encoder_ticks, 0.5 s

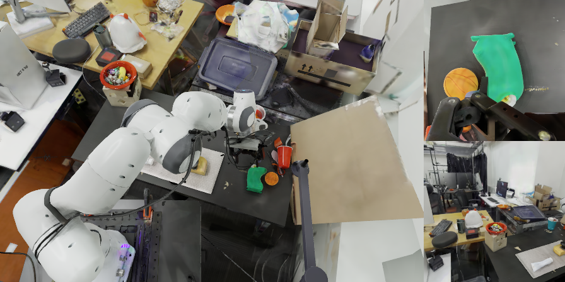R joints -45 64 -1 -78 -30 120 -4, 358 -510 101, -53 -10 -84, 30 91 -29, 86. Camera -101 -346 1213, 46 -1 -89, -2 -100 0
1533,2778,2036,1161,1707,3410,2000,86

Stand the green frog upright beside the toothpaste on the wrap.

1556,2761,2012,1115,1639,3485,1989,86
